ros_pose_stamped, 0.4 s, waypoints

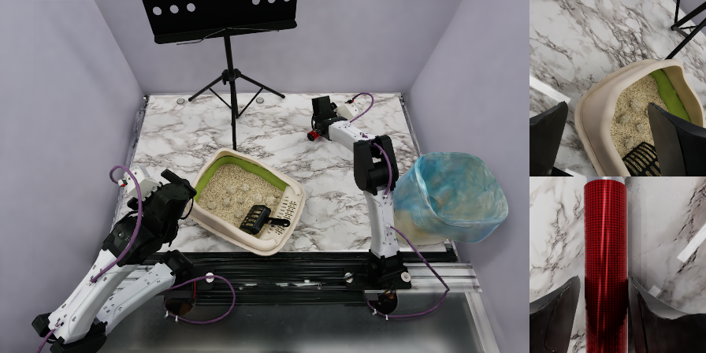R 591 -214 29, 68 -43 -59, -70 -60 -38, 51. L 190 296 239, 86 29 -42, 47 -77 43, 84. Camera -161 42 950, 48 0 -88, 0 -100 0
right_pose: {position: {x: 0.5910, y: -0.2138, z: 0.0287}, orientation: {x: 0.772, y: -0.446, z: 0.453, w: 0.017}}
right_gripper: {position: 0.0512}
left_pose: {position: {x: 0.1905, y: 0.2957, z: 0.2387}, orientation: {x: 0.774, y: 0.333, z: 0.536, w: 0.046}}
left_gripper: {position: 0.0836}

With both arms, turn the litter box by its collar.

right_pose: {position: {x: 0.5899, y: -0.2228, z: 0.0261}, orientation: {x: 0.768, y: -0.452, z: 0.452, w: 0.031}}
right_gripper: {position: 0.0532}
left_pose: {position: {x: 0.1905, y: 0.2957, z: 0.2388}, orientation: {x: 0.774, y: 0.333, z: 0.536, w: 0.046}}
